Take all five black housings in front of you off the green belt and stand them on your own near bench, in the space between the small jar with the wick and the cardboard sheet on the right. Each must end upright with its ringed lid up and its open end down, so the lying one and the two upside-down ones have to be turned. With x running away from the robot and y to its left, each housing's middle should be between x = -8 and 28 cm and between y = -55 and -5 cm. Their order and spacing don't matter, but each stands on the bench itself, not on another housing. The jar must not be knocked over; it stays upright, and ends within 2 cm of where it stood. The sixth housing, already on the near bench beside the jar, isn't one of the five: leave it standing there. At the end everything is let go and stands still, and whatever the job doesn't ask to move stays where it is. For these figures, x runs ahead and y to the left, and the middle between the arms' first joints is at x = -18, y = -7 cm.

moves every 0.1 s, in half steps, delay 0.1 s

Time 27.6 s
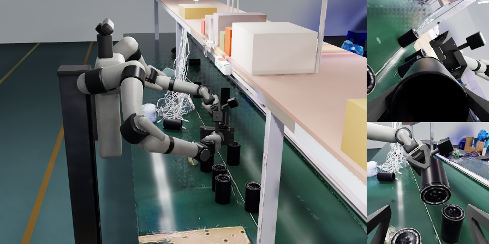C519 R536658678512500599599500488089e460624587 L543662707517503402449415488062e456627770

R503502496 L487476466465498503490
R503502494 L496480485482498500490
R503502496 L503480494493500495490
R503502496 L504482499497500495490
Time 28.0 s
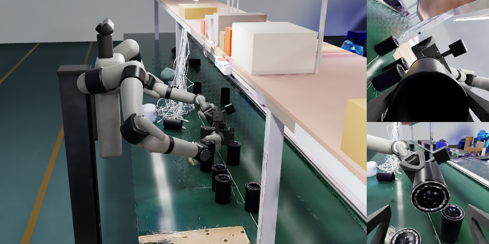C519 R536658678513500599599500487089e460624587 L540661701519486403452412504062e453634768

R503502496 L504484501
L504486501
L504486501
L504488501
